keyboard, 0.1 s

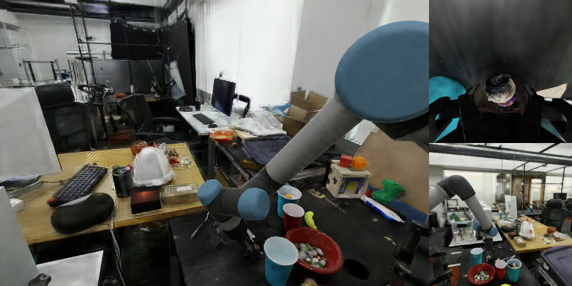R 137 592 519, 51 86 7, -31 11 94, 56. Camera 619, 1 37 93, 100 -2 0

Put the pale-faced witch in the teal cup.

> x4
